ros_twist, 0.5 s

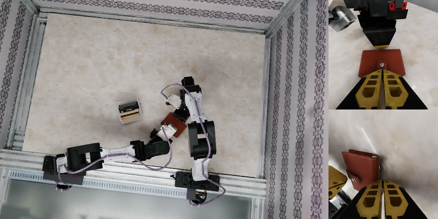R 285 -199 16, -29 17 -94, 82 -47 -33, 0. L 214 -153 36, 65 -46 -61, -59 -81 -1, 0. Camera 55 -150 1451, 18 2 -98, 11 -99 0

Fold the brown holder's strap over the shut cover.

right_twist: {linear: {x: -0.001, y: 0.000, z: 0.000}, angular: {x: 0.00, y: 0.00, z: 0.00}}
right_gripper: {position: 0.000}
left_twist: {linear: {x: 0.000, y: 0.001, z: -0.001}, angular: {x: 0.00, y: 0.00, z: 0.00}}
left_gripper: {position: 0.000}
